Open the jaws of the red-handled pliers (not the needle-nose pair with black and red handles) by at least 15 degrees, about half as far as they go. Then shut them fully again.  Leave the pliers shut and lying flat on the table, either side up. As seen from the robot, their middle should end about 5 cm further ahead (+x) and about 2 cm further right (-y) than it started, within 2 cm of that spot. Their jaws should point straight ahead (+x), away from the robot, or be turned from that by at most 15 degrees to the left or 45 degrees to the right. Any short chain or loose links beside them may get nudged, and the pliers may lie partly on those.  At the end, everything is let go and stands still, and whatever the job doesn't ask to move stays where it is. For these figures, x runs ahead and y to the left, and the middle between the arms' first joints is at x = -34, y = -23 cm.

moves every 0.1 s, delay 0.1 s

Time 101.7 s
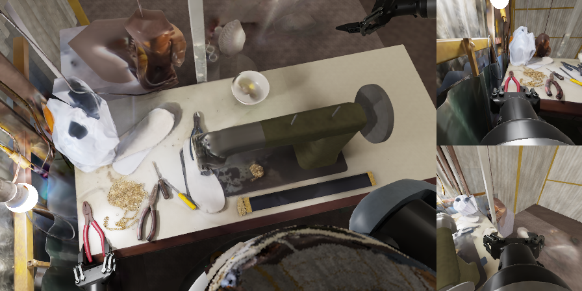C569 R582663403429559538545497589103e641650290 L423731272470544585594500533057e483665133

L500501500500500500486
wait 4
L501501499500500500514
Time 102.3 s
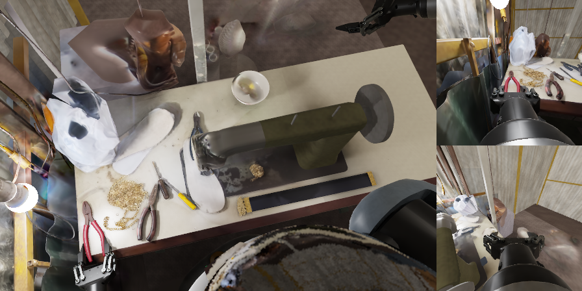C569 R582663403429559538545497589103e641650290 L423731272470544585594500533057e484665133

L501501499500500500509
L500500500500500500507
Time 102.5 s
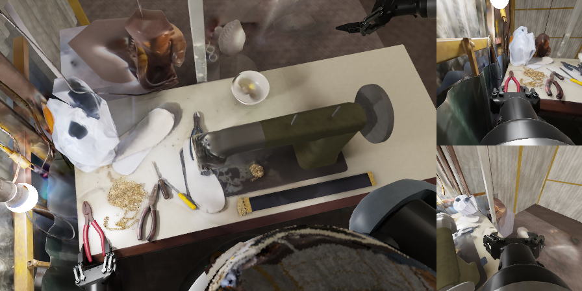C569 R582663403429559538545497589103e641650290 L423732272470544585594500533065e484665133

hold
hold
